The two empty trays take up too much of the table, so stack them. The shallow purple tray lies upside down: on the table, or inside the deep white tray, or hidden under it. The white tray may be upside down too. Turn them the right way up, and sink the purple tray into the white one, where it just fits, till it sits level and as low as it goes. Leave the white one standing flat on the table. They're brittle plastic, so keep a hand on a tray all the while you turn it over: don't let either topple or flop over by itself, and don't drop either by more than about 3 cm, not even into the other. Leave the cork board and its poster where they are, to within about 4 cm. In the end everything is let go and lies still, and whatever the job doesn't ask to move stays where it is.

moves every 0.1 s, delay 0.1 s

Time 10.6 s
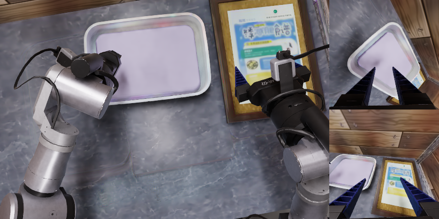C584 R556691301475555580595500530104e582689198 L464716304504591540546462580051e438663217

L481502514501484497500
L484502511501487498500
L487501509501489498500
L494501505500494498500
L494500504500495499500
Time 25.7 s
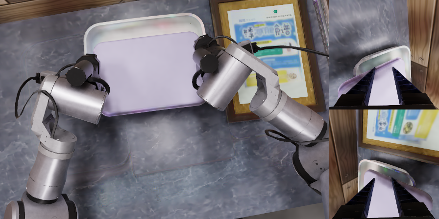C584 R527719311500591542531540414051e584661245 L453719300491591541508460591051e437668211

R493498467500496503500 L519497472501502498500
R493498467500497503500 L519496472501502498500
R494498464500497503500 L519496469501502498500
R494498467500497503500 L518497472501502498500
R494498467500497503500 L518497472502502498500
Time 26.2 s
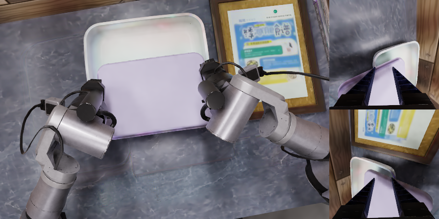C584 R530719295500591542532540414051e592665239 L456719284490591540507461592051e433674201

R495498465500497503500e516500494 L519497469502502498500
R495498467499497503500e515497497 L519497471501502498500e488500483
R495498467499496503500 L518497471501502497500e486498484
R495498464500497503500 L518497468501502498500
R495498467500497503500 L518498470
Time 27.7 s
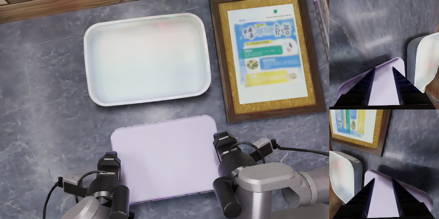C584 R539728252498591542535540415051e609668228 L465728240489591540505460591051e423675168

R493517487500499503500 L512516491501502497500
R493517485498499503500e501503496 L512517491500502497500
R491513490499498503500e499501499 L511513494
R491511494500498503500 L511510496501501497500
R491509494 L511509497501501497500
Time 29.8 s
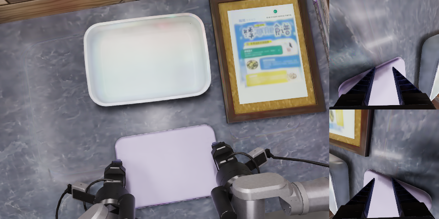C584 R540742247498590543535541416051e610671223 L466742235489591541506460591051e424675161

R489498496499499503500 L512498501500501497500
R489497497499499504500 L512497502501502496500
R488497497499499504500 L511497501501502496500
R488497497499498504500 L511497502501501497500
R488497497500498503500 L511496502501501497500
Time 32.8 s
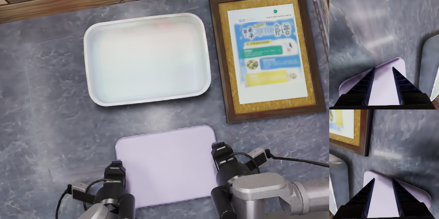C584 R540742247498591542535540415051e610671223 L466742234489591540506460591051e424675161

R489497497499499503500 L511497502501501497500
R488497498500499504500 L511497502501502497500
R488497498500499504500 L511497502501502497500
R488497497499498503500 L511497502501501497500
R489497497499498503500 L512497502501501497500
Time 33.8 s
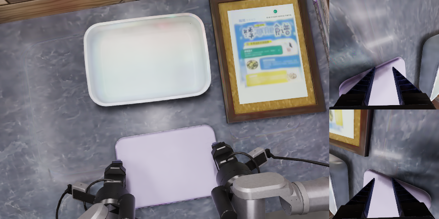C584 R540743247498591542535540415051e610671223 L466742234489591540506460591051e424676161

R488497497500499503500 L511497502501501497500
R488497497499499504500 L511497502501501497500
R488497497499499504500 L511497502501501497500
R488497497500499504500 L511497502501501497500
R488497497500499504500 L511497502501501497500
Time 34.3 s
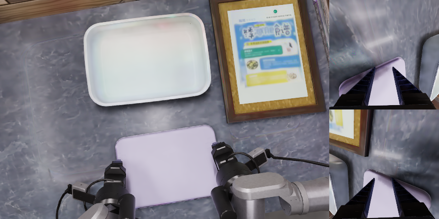C584 R540742247498591542535540415051e610671223 L466742234489591540506460591051e424675161

R488498496499498503500 L511497502501501497500
R499497499499499502500 L500497501501501498500
R509497503500500501500 L489497500500500500500
R510497504 L488496501
R508499501 L492497500
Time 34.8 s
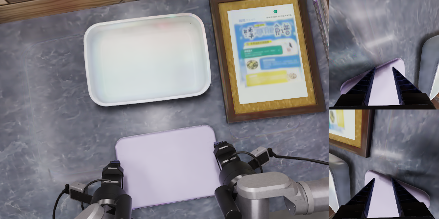C584 R542742248497590542535541416051e612669223 L464742234490591541506460591051e422674161

R501488502497498501500 L498487503499502498500
R498478505495496502500 L500477506497504496500
R494481514494494505500 L498480515496506494500
R494492514491493506500 L499490517495508493500
R496497518491493505500 L496496520494508493500e491492520
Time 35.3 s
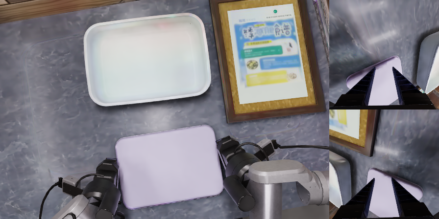C584 R541736250489595530540532414051e617661227 L464736237502594533511467594051e416669167

R495499518490492506500 L498499519492508492500e494493522
R495500519490492506500 L497499521492507492500
R496500520490492505500 L496499521493508492500
R495500519490492505500 L496500520493508491500
R496501520490493506500 L496500519492508492500
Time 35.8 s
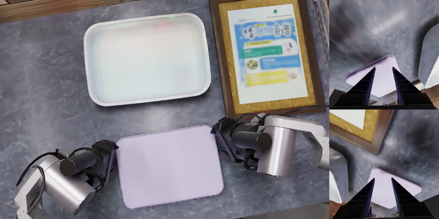C584 R538736256475597506553519417051e619652233 L465736245523596515524479595051e414665178

R498501514495497503500 L497499514496504496500
R498500512496497502500 L498500511496503496500
R495500508493494504500 L501500509494506494500
R497501513494496504500 L498500512495505495500
R498500507496498502500 L499500506497502498500
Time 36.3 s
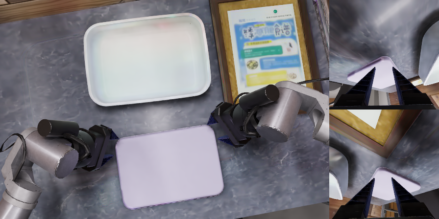C584 R537737261469595493559514421051e615651237 L464736250533594504531485594051e416664188

R498500506497498501500 L500500504497501498500
R497500505496497502500 L501500505497503497500
R497500506496497502500 L500500507497504497500
R497500507496497502500 L500500506496504497500
R497499507495497503500 L500500506496503497500
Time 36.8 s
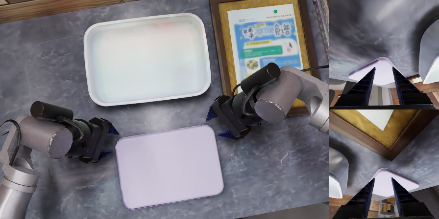C584 R535737264466593483564510424051e611652239 L464737254538592496536489592051e418664195

R498499505497498502500 L500500504498502498500
R499500503
hold
hold
hold
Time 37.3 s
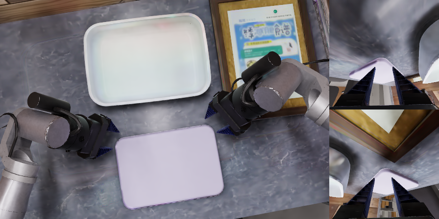C584 R535737265465591480565509425051e608653241 L464737255540592494538490592051e420664198

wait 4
R498502500500500500524 L501502500500500500525
R497504499501500500524 L503504500500501500525
R497505499501499500513 L503505500500501500513
R498505497 L502505500
R500506498 L500506501
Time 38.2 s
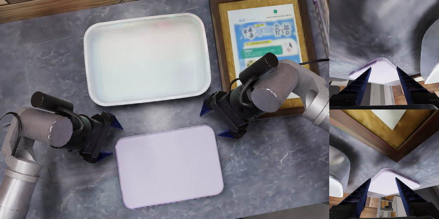C584 R534738265464591481566510425075e607654241 L466738254540592493539490592075e421665198

R501507499 L500506500
R501508499 L500507500
R501507499 L499506500
R501507499 L499506500
R501507499 L499507500
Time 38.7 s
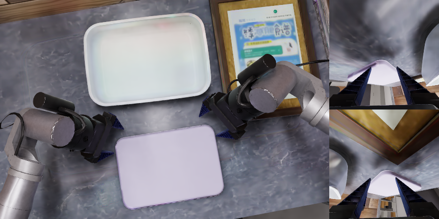C584 R534741265464591481566510425075e606655240 L466741254540592493539490592075e422666198

R501508499 L500507500
R501506499 L499505500
R501506499 L499505500
R501506499 L499506500
R501507499 L499506500
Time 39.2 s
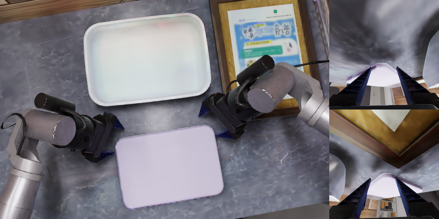C584 R533743265464591481566510425075e606656240 L466743254540592493539490592075e423666199

R501507499 L499506500
R501507499 L499506500
R502506499 L500506500
R501506499 L499506500
R501507499 L499506500
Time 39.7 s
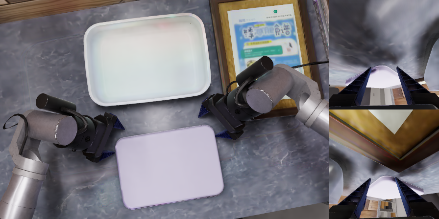C584 R534746265464591481566510425075e605658240 L466746254540591493539490592075e423667199

R500500500 L500500500
hold
R501500500 L500500500
hold
R499499500 L501499500
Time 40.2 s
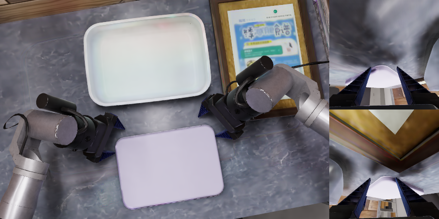C584 R533746265464591481566510425076e604658240 L466745254540591493539490592076e424667199

R496498499 L504497501
R493498498 L506498501
R492500497 L508499502
R492500497 L509499501
R492500497 L509499501
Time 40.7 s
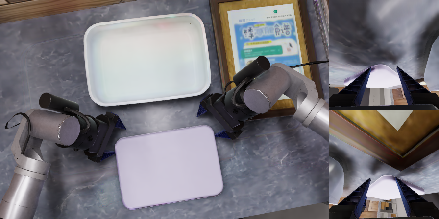C584 R532745265466592481566509425076e604657240 L467745255538592493538491592077e424667199

R492500497 L509499501
R492500497 L509499501
R492499497 L509499501
R492499497 L509499501
R492499497 L509499501
R492499497 L509499501
R492499497 L509499501
R492499497 L509499501
R492499497 L509499501
R492499497 L509499501
R492499497 L509499501
R492499497 L509499501
R492496497500499503500 L509496501501501497500
R492493497500499503500 L509493501501501496500
R492487497 L509486501501501497500
R491481498 L508480503
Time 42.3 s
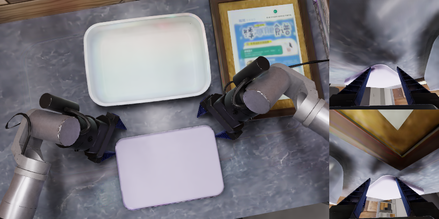C584 R533744265466592481566509426076e605656241 L467743254539592493539491592077e423667199

R490475499 L509475504
R490470500 L508471504
R490465500500500503500 L509466504501500497500
R490463499500500503500 L509463504501500497500
R489467501508499504500 L509467507510501499500
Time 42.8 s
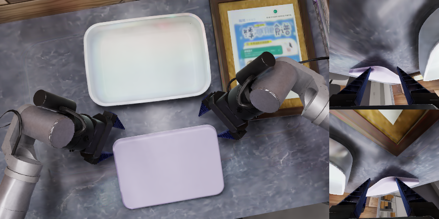C584 R533730265466592481566509426076e610651241 L467730254539592492539491592077e419663197

R488472504516499506500 L508472509518501500500
R488474503518499507500 L508475507519501500500
R489474501518499506500 L508474507519501501500
R489474501518499506500 L508474508520501501500
R489476501517498506500 L508475507520501501500
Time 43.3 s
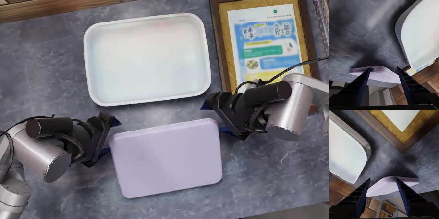C584 R532718269462592511565536433076e620645236 L466718258533592522541465584077e412660186

R489476501517498506500 L508476506519501500500
R489476500518498506500 L509477506519501500500
R489477499518498507500 L508477506519501501500
R489478498517498507500 L508477505519502501500
R489478498517498506500 L509477505519501501500e505509470
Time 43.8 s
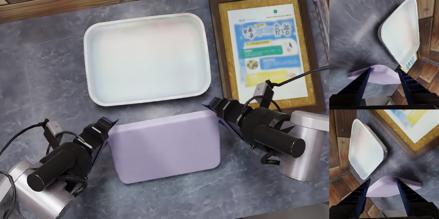C584 R531708273457580542563560451076e627643229 L466708262528580552544441568077e409660172

R488478497517498506500 L509478504519501501500e509511469
R490480497516498506500 L510478504519502500500
R490481496516497506500 L509479503519502500500
R489480496516497506500 L509479503519501500500
R489481495516498506500 L509480502519501500500
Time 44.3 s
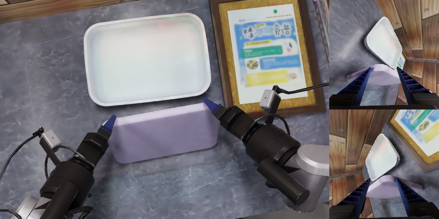C584 R531699277453559565560576475076e631648220 L466699265524560577548424544077e414663156

R489481492517498507500e503523470 L509479498519502501500
R490482487516497507500 L509480495518502501500
R491489487507497505500 L509486496510501499500
R490496489500497504500 L509494497503501497500e509505493
R490495493500497503500 L509494499502502497500
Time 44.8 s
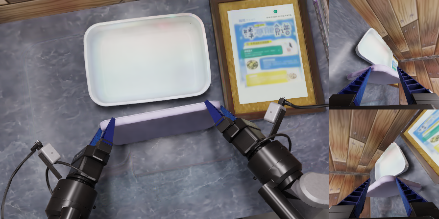C584 R531694276450542576557582493077e632655209 L466694264522542588552419526077e421666143

R490495493499497503500 L508494500501501497500
R490495493499497503500 L508494500
R490494494500497503500 L509493500501501498500
R490494494500498503500 L509493500502502498500
R491494494500498503500 L509494500502502497500
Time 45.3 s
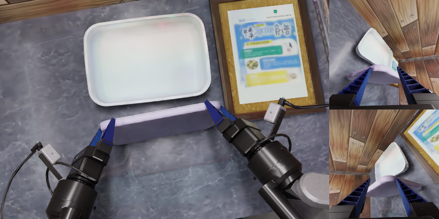C584 R531694276450542576557582493077e633655209 L466693264522542588552419526077e422667143

R490495493499497503500 L508495500501502497500
R490495492499497503500 L508496499
R489493493500497503500 L508494500
R489493493500497503500 L508494500
R489494493500497503500 L507494500
R490493488504497505500 L508494495506501498500
R491493482508496506500 L508493490510500498500
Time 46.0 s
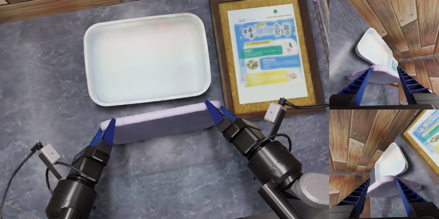C584 R531693276450540577557582494077e632656208 L466693264523541589552418524077e422666141

R492498478507496506500 L508497486510500497500
R493497478507497506500 L508496487510500497500
R494500475510497506500 L509500483513501499500
R495504473514497506500 L510503478517501500500
R498510465507497504500 L511509471510501498500
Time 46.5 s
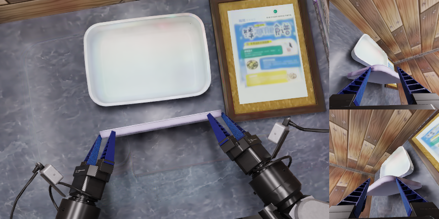C584 R531691268447516583551584516077e632660186 L466692256521517596554416502078e433663126

R500513460500497502500e494495449 L512510466502501497500
R500512460498497502500 L511508466
R500513462498498502500 L511509467
R499517465493497500500 L510515470494501498500
R499521466487497499500 L509519472489500497500
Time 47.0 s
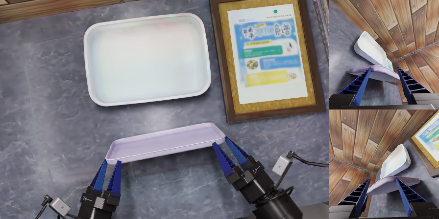C584 R535698251446517583551585516077e630658165 L469699239522517596553415503077e439654115

R498521469485498499500 L508520475487500496500
R498521472484498499500 L508520478485501496500
R497523475484498499500 L507522481485501496500
R497523477484498499500 L507522483486500496500
R495525481484498499500 L508525486485500496500
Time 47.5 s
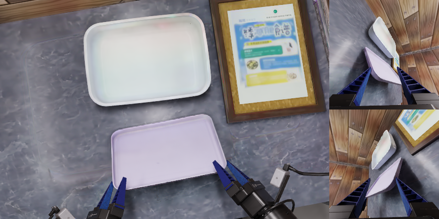C584 R537712239447542574555583491077e632654165 L471712227523542588549417527077e437648113

R494526483484499499500 L509527488485500496500
R493526486485499499500 L509526493487501496500
R493523489487498500500 L508524495488501496500
R492515491491498501500 L507517497492500496500
R492511493494498502500 L507513498495500496500e501509504
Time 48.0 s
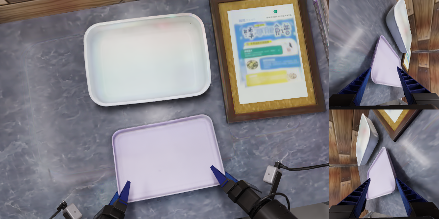C584 R538726234451560563558576473077e634656175 L472725223525560576546424545077e433650116

R492511493495498502500 L506512498496500497500
R491508493496498503500 L504509500497500498500
R491506493497499503500 L505507500498500498500
R492501494498499503500 L506503500
R491500495498499503500 L507503500
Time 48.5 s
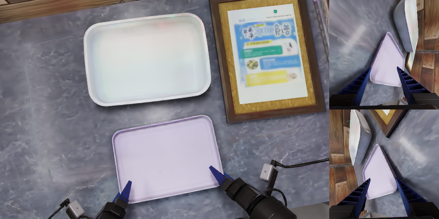C584 R538732233451564559559574469077e634658179 L472732222526565572545426550077e433653118

R491502495499499503500 L507504500
R491502494499499503500 L506503501
R491502493498499503500 L506503501
R491502494499499503500 L507503501
R490501494499499503500 L507502501
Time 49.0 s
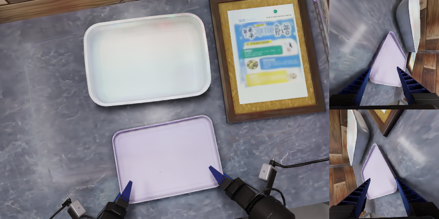C584 R538736233451565559560574468077e633659178 L472735221525565572545426551077e434655118

R490498494499499503500 L507499501
R490496494499499503500 L507497502
R491495495499499503500 L507497502
R491495495499499503500 L507497501
R491495494499498503500 L507497501
R491495494499498503500 L507497501
R490495495499499504500 L506497501
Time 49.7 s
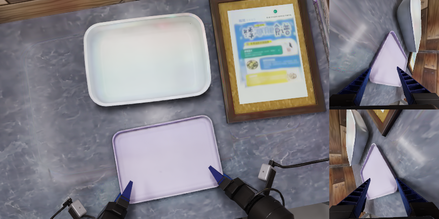C584 R538736233452565558560573468077e632659178 L473736221526565572545426551077e434655118

R490495495499499504500 L506496502
R490495495499499503500 L506496502
R490495495499499503500 L506496501
R490495495499499503500 L506496501
R490495495499499504500 L506496502
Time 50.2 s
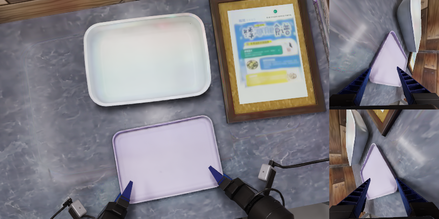C584 R538736233452565559560573468077e632659178 L473736221525565572545426551077e434655118

R490495495499499504500 L506496502
R490494495499498503500 L506496502
R490494495499498503500 L506496502
R490494495499499504500 L506496502
R490495495499499504500 L506496502
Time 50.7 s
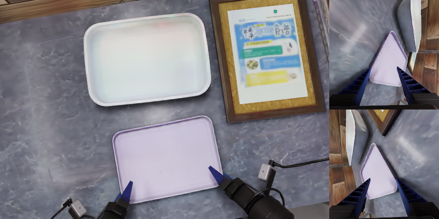C584 R538736233451565558560573468077e632659178 L473736221525565572545426551077e434655118

R490495495499499503500 L506496502
R490494495499499503500 L506496502
R490494495499499503500 L506496502
R490494495499499504500 L506496502
R490495495499498504500 L506496502
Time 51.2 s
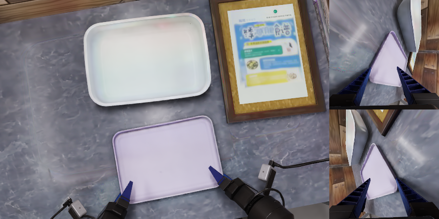C584 R538736233452565558560573468077e632659178 L473736221525565572545426551077e434655118

R490495496499498503500 L506496502
R490494496499499503500 L506496502
R490494495500499503500 L506496502
R490494495500499504500 L506496502
R490495495499499504500 L506496502
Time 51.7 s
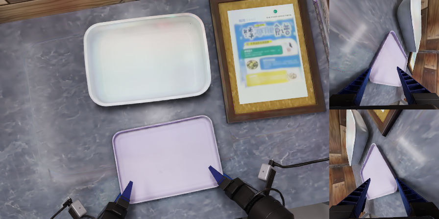C584 R538736233451565559560573468077e632659178 L473736221525565572545426551077e434655118

R490495495499499503500 L506496502
R490495495499499503500 L506496502
R490495495499499504500 L506496502
R490495495499499504500 L506496502
R490494495499498503500 L506496502
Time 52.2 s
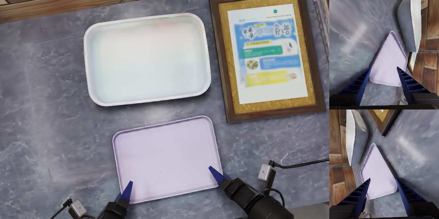C584 R538736233451565559560574468077e632659178 L473736221525565572545426551077e434655118

R490494495499498503500 L506496502
R490494495499499503500 L506496502
R490495495499499504500 L506496502
R490495495499499504500 L506496502
R490494495499499503500 L506496502
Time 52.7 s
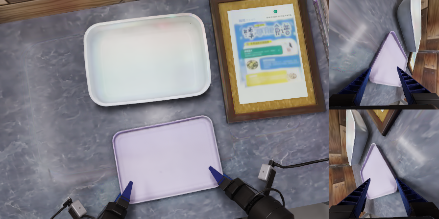C584 R538736233451565558560573468077e632659178 L473736221525565572545426551077e434655118

R490494495499499503500 L506496502
R490495496499499504500 L506496502
R490495496499499504500 L506496502
R490494496499498503500 L506496502
R490494495499498503500 L506496502
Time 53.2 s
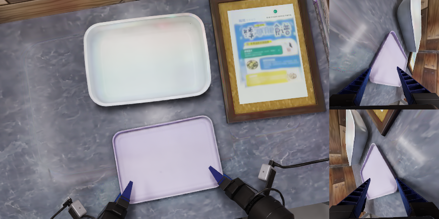C584 R538737233451565558560573468077e632659178 L473736221525565572545426551077e434655118

R490494495500499503500 L506496502
R490494495500499503500 L506496502
R490495495499499504500 L506496502
R490495495499499504500 L506496502
R490495495499499504500 L506496502
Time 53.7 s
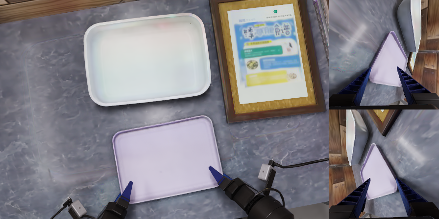C584 R538736233451565558560573468077e633659178 L473736221525565572545426551077e434655118

R490494495499499503500 L506496502
R490494495499499503500 L506496502
R500495498 L496496501501499499500
R510495501499501502500 L486496500500498500500
R512495503 L485496500
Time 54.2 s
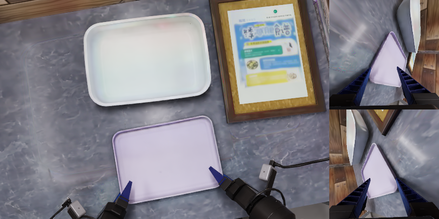C584 R539735233450564558558575467076e634657180 L471735221525565572543426551076e433654118

R510496502 L488497500
R506485511501496495500 L490489506
R504474520503492490500 L490481512
R497477520505490489500 L488480515500500500500
R496490513503490489500 L486483515499501500500
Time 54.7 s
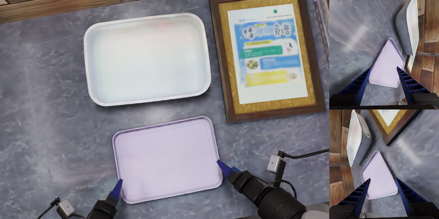C584 R543728239454569556570567475076e637653190 L465729224525565572543426552076e426650121

R495500508503490488500 L483486515497501500500
R495504507504490488500 L482487516496500500500
R493507504502490488500 L480490516496500500500
R495508506503490487500 L479492516495500500500
R495507506503490488500 L476495515494500500500
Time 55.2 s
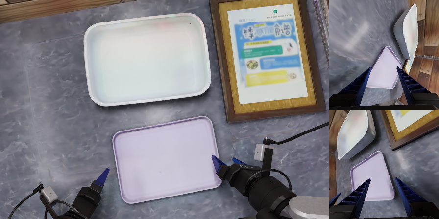C584 R542730243461576552586550491076e633657202 L458724231526570566541430558076e416645129

R495508505503491488500 L475494516494501500500
R496504504502495493500 L484496511497500501500
R497504502501495494500 L486496510498500501500e492493512
R499506503502493492500 L486497508496500499500
R497505503502494493500 L482496512497500501500
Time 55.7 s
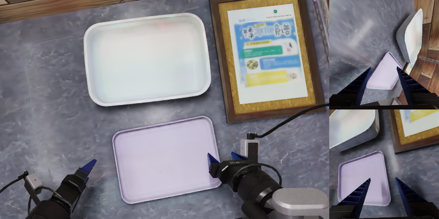C584 R540734246468580551594533506076e627662210 L448722237528576559541435565076e406637141

R498504501501497496500 L489498507
R498503500501497497500 L491499505499500500500
R499503501501497495500 L491499505498500499500
R499503501500497496500 L491499506498500500500
R498502501500497497500 L493499505
